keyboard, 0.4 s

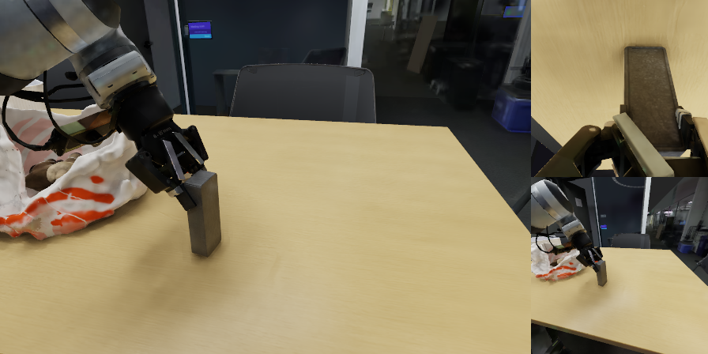R -105 255 455, 51 83 -22, 37 1 93, 47. Camera 352, -1 45 89, 100 2 0

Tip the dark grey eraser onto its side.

> x40
